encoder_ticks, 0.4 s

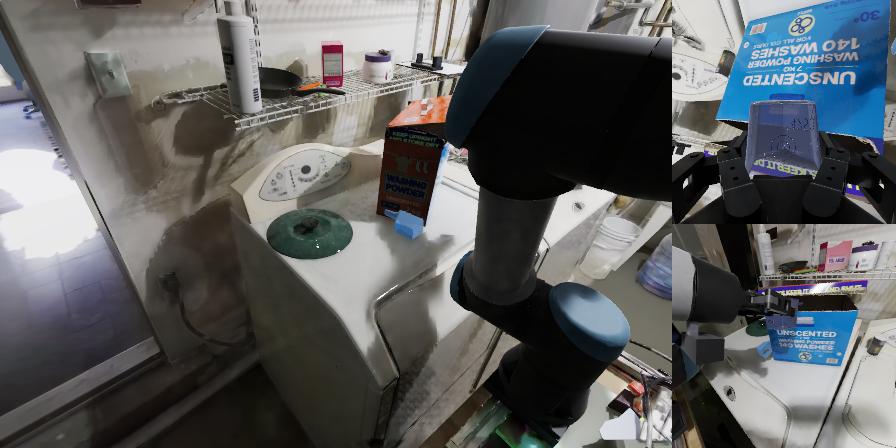R joints -263 -115 133 -126 -31 98, 386 -281 279, 87 -5 -48, -6 98 -21, 57. Camera -19 537 558, 64 -51 -57, -61 -79 2
-939,739,3556,611,1699,3162,57

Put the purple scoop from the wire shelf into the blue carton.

-886,759,3574,476,1677,3271,17
